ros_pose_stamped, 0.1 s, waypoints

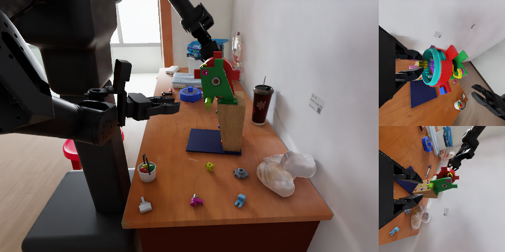R 283 -136 251, 84 50 -21, 52 -86 1, 34. L 467 99 268, 27 -77 -58, -83 12 -55, 19. Camera 307 -780 552, 3 86 -51, 100 -4 -1
right_pose: {position: {x: 0.2825, y: -0.1365, z: 0.2506}, orientation: {x: -0.749, y: -0.210, z: -0.606, w: 0.166}}
right_gripper: {position: 0.0344}
left_pose: {position: {x: 0.4671, y: 0.0994, z: 0.2685}, orientation: {x: 0.492, y: -0.739, z: 0.446, w: 0.114}}
left_gripper: {position: 0.0193}

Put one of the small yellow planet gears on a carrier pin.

right_pose: {position: {x: 0.2827, y: -0.1370, z: 0.2497}, orientation: {x: -0.749, y: -0.210, z: -0.606, w: 0.166}}
right_gripper: {position: 0.0349}
left_pose: {position: {x: 0.4671, y: 0.0964, z: 0.2705}, orientation: {x: 0.493, y: -0.740, z: 0.443, w: 0.116}}
left_gripper: {position: 0.0134}
